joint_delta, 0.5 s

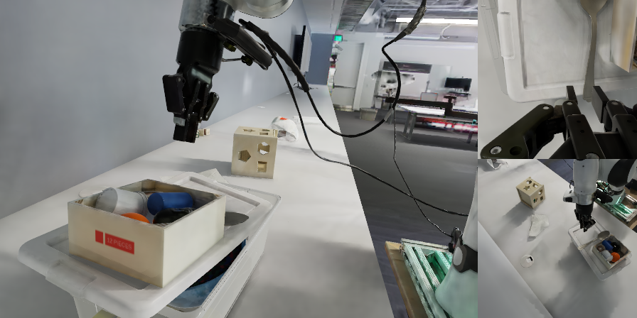R joints -11 1 21 -113 15 119 15, 572 145 224, 5 25 -97, 20 94 26, 23. Camera 354 611 341, 24 -93 -29, -96 -27 7

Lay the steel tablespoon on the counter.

R516508516460521560501501
